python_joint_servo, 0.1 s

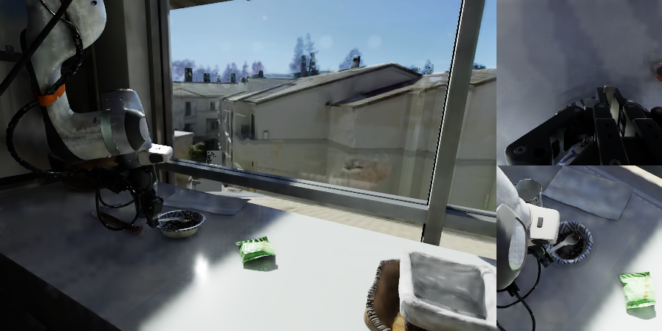R joints -2 16 13 -139 -32 163 52, 509 118 59, 17 -5 -98, 21 98 -1, 10. Camera 13 -473 395, 83 50 -23, 52 -86 2
arm.servo_j([-0.029, 0.278, 0.219, -2.429, -0.552, 2.839, 0.902])
arm.gripper.move(0.010)

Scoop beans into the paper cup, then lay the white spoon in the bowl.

arm.servo_j([0.191, 0.223, -0.030, -2.515, -1.048, 2.985, 1.401])
arm.gripper.move(0.000)
